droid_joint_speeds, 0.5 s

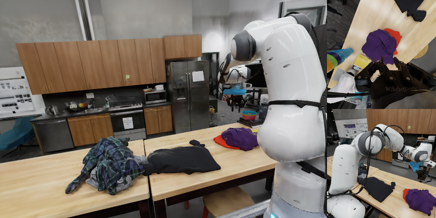R joints -2 19 -29 -104 11 123 25, 559 -309 255, 1 -2 -100, 87 49 0, 44. Camera -208 434 566, 94 -23 -26, -26 -96 -9

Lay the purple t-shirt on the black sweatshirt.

[-0.09, 0.11, -0.01, 0.14, 0.05, -0.07, 0.01, 0.50]
